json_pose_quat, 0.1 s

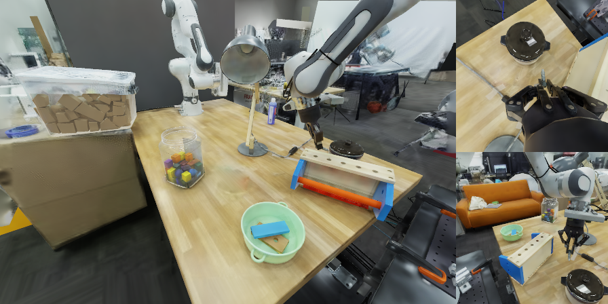R 515 -85 96, -35 -22 -91, -69 72 10, 19. Camera 226 590 437, 69 -53 -49, -61 -79 -2
{"arm": {"position": [0.515, -0.085, 0.096], "rotation": [0.210, 0.374, -0.903, 0.034], "gripper": 0.019}}

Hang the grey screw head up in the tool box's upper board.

{"arm": {"position": [0.485, -0.068, 0.158], "rotation": [0.053, 0.446, -0.892, -0.049], "gripper": 0.000}}
